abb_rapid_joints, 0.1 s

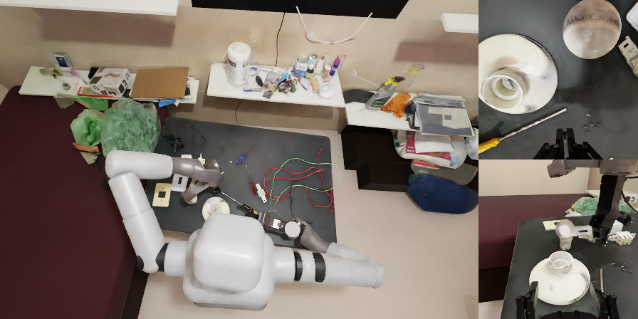R joints -8 67 -53 -120 23 -20 15, 194 -15 100, 22 95 -21, 97 -23 0, 70. L joints -112 26 131 -110 49 -50 -25, 313 102 85, 0 -1 -100, 80 59 0, 4. Camera 25 -13 1238, 36 1 -93, 6 -100 2
T_ROB_R: MoveAbsJ [-8.4,66.5,-53.1,-119.6,22.9,-20.1,14.8], vmax, fine, tool0;
T_ROB_R: g_MoveTo 69.7;
T_ROB_L: MoveAbsJ [-111.5,25.6,131.0,-110.4,48.9,-49.6,-24.8], vmax, fine, tool0;
T_ROB_L: g_MoveTo 4.4;

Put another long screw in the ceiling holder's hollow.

T_ROB_R: g_MoveTo 70.2;
T_ROB_L: MoveAbsJ [-112.9,26.1,131.6,-115.0,45.8,-47.1,-28.4], vmax, fine, tool0;
T_ROB_L: g_MoveTo 0.0;
